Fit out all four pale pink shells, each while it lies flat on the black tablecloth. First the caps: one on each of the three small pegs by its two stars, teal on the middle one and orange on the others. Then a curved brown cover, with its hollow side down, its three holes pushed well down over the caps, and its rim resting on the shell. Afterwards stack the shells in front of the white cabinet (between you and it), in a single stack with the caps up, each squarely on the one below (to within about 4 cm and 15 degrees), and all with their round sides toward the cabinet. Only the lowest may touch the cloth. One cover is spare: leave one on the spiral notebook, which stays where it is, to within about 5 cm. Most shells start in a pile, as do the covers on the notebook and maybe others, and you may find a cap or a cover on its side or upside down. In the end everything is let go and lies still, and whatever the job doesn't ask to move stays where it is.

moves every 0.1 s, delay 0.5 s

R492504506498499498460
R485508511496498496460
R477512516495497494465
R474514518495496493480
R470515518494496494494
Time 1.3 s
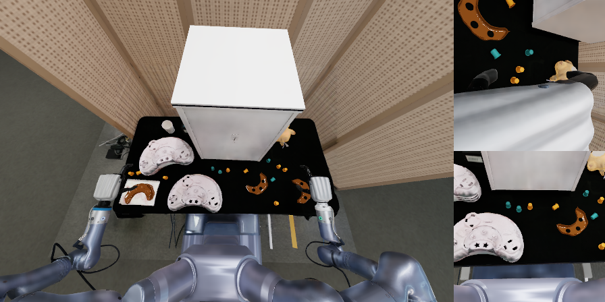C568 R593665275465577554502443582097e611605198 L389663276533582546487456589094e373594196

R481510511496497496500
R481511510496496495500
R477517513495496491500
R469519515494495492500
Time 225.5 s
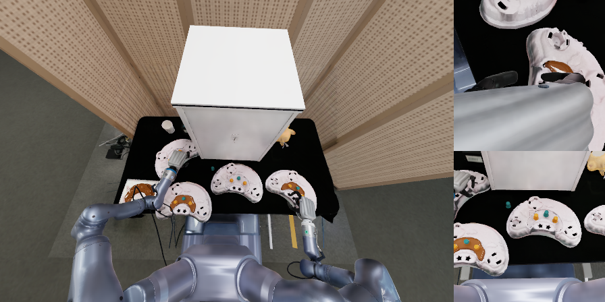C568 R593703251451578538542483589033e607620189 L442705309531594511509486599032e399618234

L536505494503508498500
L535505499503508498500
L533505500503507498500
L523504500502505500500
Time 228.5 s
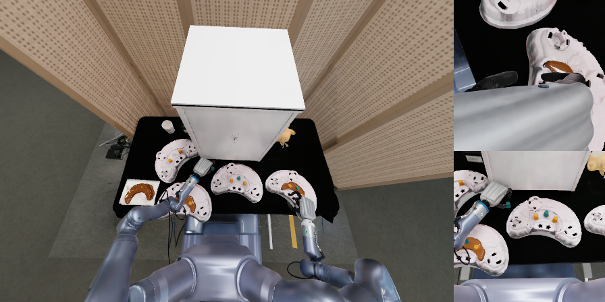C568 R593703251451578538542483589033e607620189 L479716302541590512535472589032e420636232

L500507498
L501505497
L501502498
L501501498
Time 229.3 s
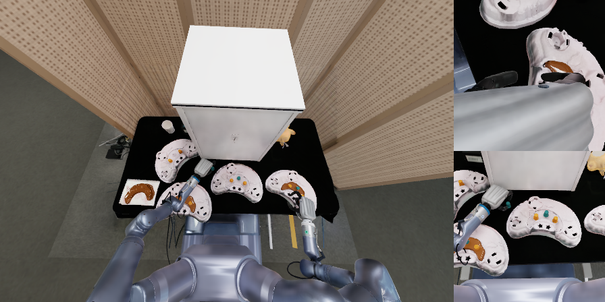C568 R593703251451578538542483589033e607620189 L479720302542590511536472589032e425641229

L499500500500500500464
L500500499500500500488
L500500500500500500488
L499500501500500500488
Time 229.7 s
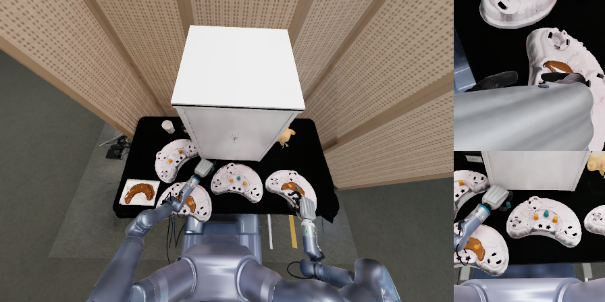C568 R593703251451578538542483589033e607620189 L480720302542590511536472589032e425641229

L499494501
L500489499
L490485499502496498490
L481485497504493497490
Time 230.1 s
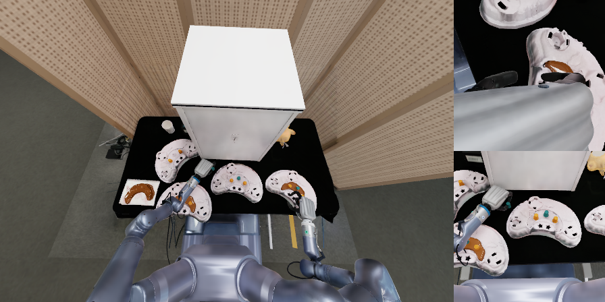C568 R593703251451578538542483589033e607620189 L480720301542590511536472589017e425641229

L471488498504490497490
L466488500505489497490
L466488501504489497490
L467489503503489497490
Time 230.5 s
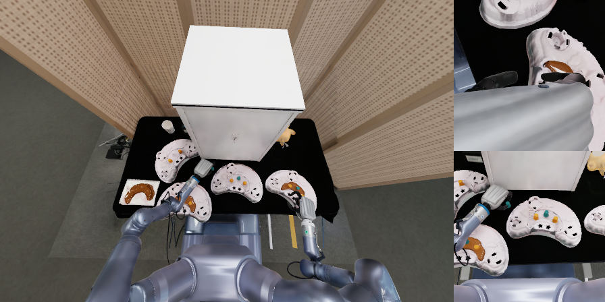C568 R593703251451578538542483589033e607620189 L479718301542590512536472589017e422639230

L466490507503489498490
L466491508502489499490
L467491509501489499490
L466492512501488499490
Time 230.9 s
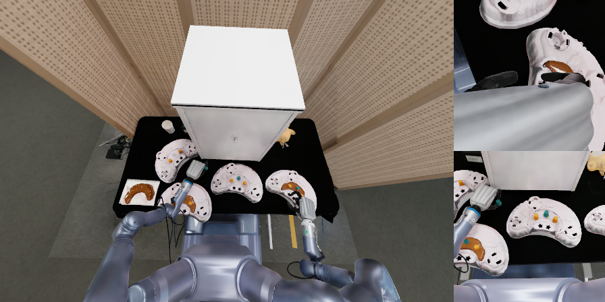C568 R593703251451578538542483589033e607620189 L467713300543588523522465591017e415638227

L467492512501488499490
L468493513500489500490
L468493515499489500490
L469494516499489500490
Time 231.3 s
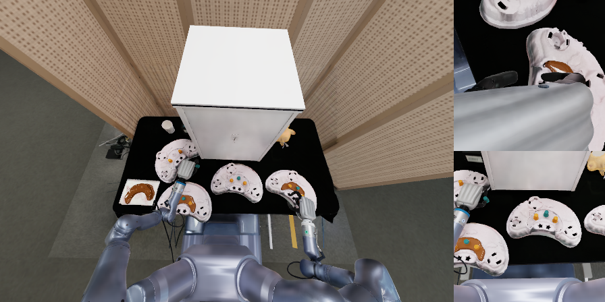C568 R593703251451578538542483589033e607620189 L454709303540586532507462592017e410638225

L471496517498489500490
L471497518497489500490e496496501
L472496518497489500490e497497502
L473499517497488499490
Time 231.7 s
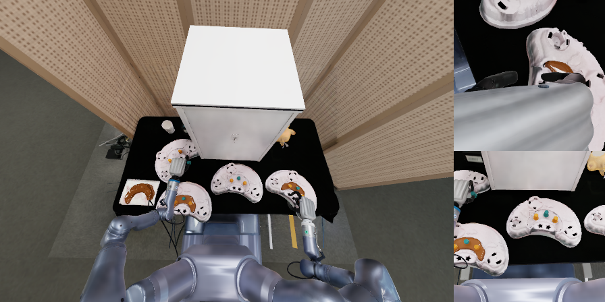C568 R593703251451578538542483589033e607620189 L440706308535586539492462592017e407637224

L476501517497489499490
L482501515497492499490
L488501511497494499490
L490502509498495500490
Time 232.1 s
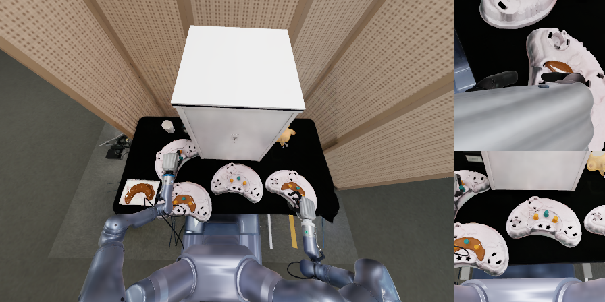C568 R593703251451578538542483589033e607620189 L427705315527587541477465591016e405635225

L491503509498495500490
L494505506498496500490
L497504505499497499490
L497503505499497499490
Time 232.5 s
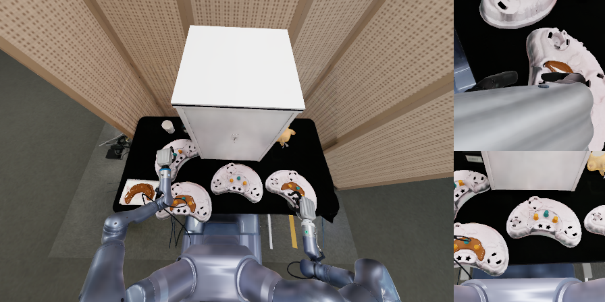C568 R593703251451578538542483589033e607620189 L418705321522589540464469588016e407634227

L498502505499497499490
L498502503
L500503502
L501505502499500500490
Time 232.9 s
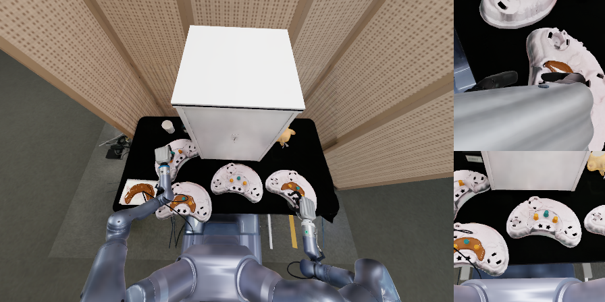C568 R593703251451578538542483589033e607620189 L414707324519590540458471586016e409634229

L503504501
L503501500
hold
hold
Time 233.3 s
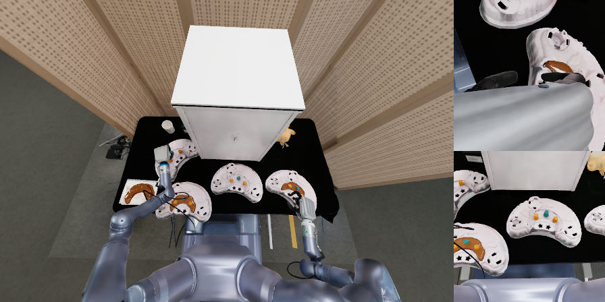C568 R593703251451578538542483589033e607620189 L412708325518590539455472585016e411634229

hold
hold
L500501499
L500504498500499500490
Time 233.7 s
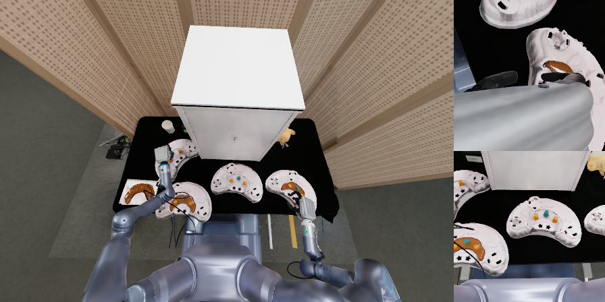C568 R593703251451578538542483589033e607620189 L412709325518591538455473585016e412635229

L500506498
L502507498
L502504500
L503503500
L503502499
L503502499
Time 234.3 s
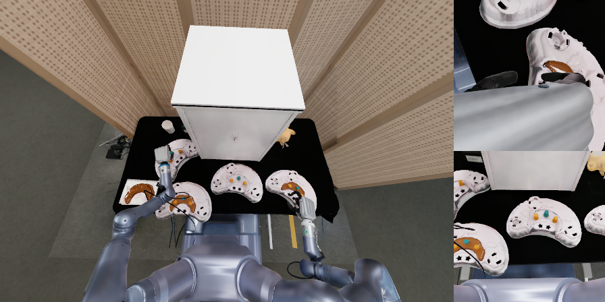C568 R593703251451578538542483589033e607620189 L412710325518591539454473585016e412636229

L503503499
L502502499
L501501499
L501501499
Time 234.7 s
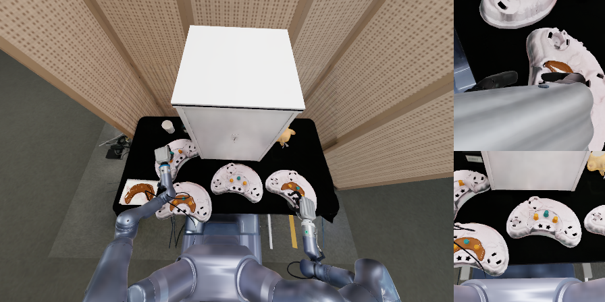C568 R593703251451578538542483589033e607620189 L411710325517590539454472584016e414636229

hold
hold
hold
L499502501
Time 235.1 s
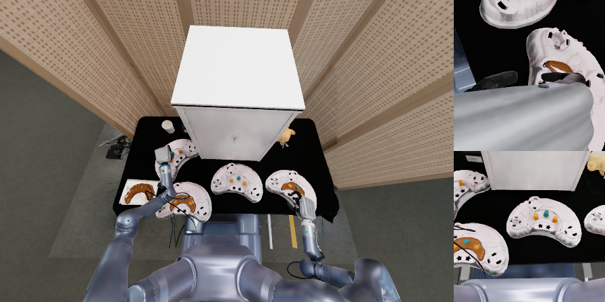C568 R593703251451578538542483589033e607620189 L412711325518590539454473585016e414637229

L499505502
L502504501
L503502500
L502500500
L502500501
L502500501
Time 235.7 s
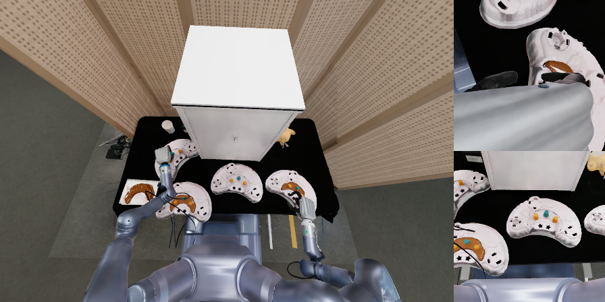C568 R593703251451578538542483589033e607620189 L411711325518590539454473584016e414637229

L502500501
L503500500
hold
hold
hold
